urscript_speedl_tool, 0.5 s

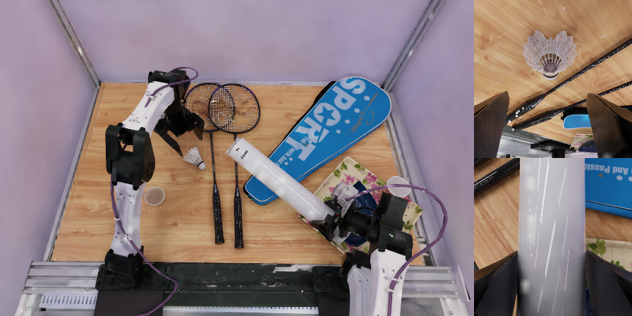R 235 850 314, -73 40 56, 61 0 79, 64. L -155 888 570, 3 100 -6, 70 2 72, 81. Camera 982, 0 86 50, 100 -1 0

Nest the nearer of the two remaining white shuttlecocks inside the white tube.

speedl(in_tool([0.000, 0.000, 0.000, 0.00, 0.00, 0.00]), a=5) # right
rq_move(129) # right
speedl(in_tool([0.013, 0.000, 0.062, 0.00, 0.00, -0.02]), a=5) # left
rq_move(20) # left
